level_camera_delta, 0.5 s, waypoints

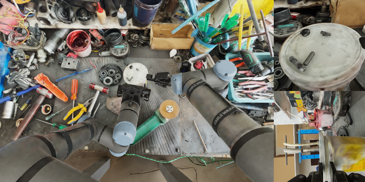R 54 687 248, -97 11 23, 10 99 -5, 15. L -6 745 237, 13 60 79, 99 0 -16, 85. Camera 793, 0 97 26, 100 0 0

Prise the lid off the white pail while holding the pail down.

R500497500501500500485 L500500500499499500485
